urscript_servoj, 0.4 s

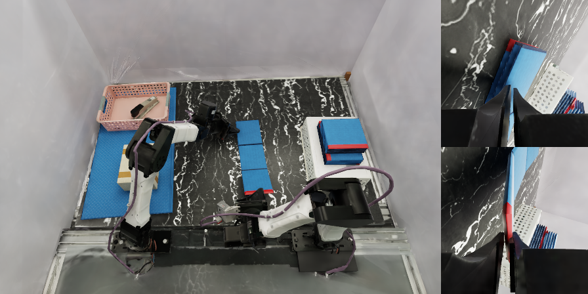R joints 92 94 39 -33 68 -1, 147 -99 83, 92 6 -38, 38 2 93, 8. L joints -29 127 77 8 17 -78, 445 -28 35, 50 -59 -63, 44 -46 77, 0. Camera -200 -12 960, 52 4 -85, 0 -100 -5
servoj([1.6143, 1.6402, 0.6725, -0.5689, 1.1854, -0.0200]) # right
rq_move(233) # right
servoj([-0.5031, 2.2135, 1.3465, 0.1452, 0.3000, -1.3622]) # left
rq_move(255) # left

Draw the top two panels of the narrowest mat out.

servoj([1.5769, 1.5583, 0.6816, -0.5644, 1.1845, -0.1359]) # right
rq_move(255) # right
servoj([-0.4724, 1.9530, 1.0699, 0.2595, 0.3271, -1.3745]) # left
